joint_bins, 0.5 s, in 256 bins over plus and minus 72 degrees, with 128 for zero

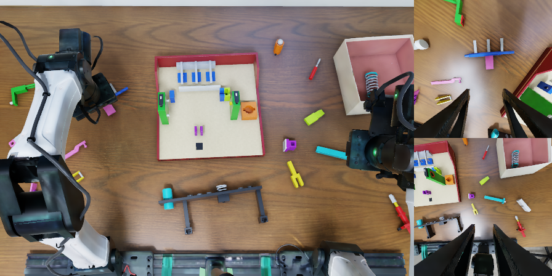R joints -5 65 79 -83 -1 0, 220 -267 269, 36 -2 -93, -7 -100 0, 31. L joints 4 104 83 -58 -4 -25, 377 295 121, 18 10 -98, 51 -86 1, 53. Camera 24 27 900, 32 0 -95, 0 -100 0

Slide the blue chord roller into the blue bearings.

128 128 128 128 128 128 84 127 138 127 136 127 121 151
